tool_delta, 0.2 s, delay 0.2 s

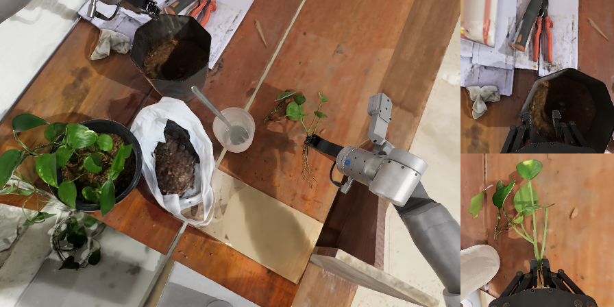R 187 705 247, -31 80 51, 81 51 -31, 7. L -170 548 474, 16 90 41, 94 0 -35, 32. Camera 769, 0 95 30, 100 0 0

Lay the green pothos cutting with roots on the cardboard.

R456507474504493491498 L500500500500500500501
